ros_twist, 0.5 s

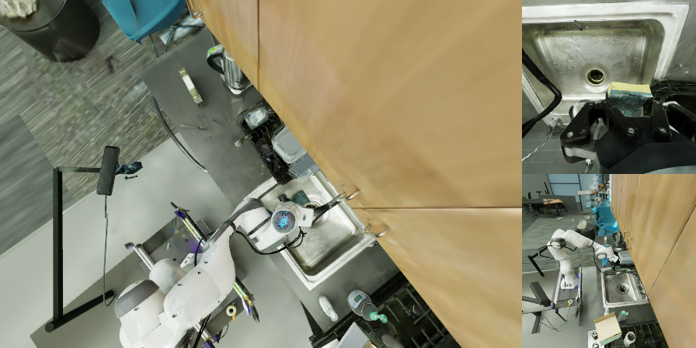R 520 -79 285, 23 -4 -97, 16 99 0, 62. Camera 414 11 1367, 10 10 -99, 73 -69 1

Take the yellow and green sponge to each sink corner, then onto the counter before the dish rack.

twist: {linear: {x: -0.006, y: -0.146, z: -0.006}, angular: {x: 0.00, y: 0.01, z: 0.45}}
gripper: {position: 0.021}
